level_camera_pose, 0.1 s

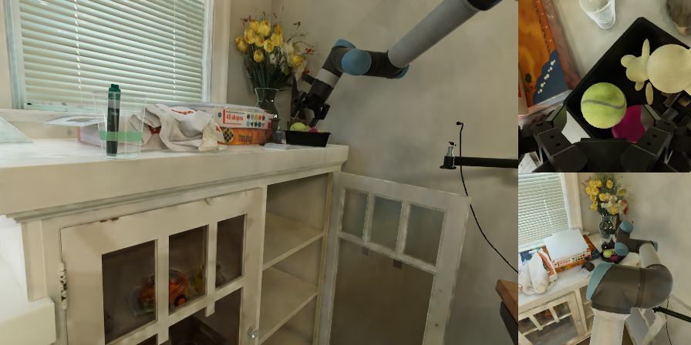R 163 -7 1099, -40 90 16, 82 28 49, 85. Camera 466, 1 17 98, 100 -6 0
R541498525460590516582528549085

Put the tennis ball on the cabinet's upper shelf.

R537505526461591514583528548085
